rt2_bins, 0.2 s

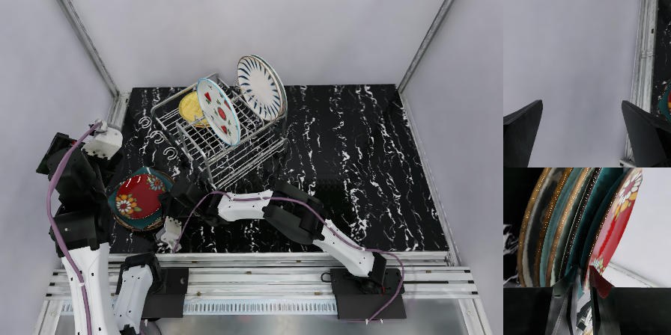R 243 304 59, 14 85 -51, 2 52 86, 7. L 210 429 361, 84 47 -26, 14 -66 -74, 86. Camera -169 11 963, 50 1 -86, 0 -100 -1

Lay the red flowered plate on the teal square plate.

0 128 129 131 130 127 128 193 128 128 128 128 128 128 1
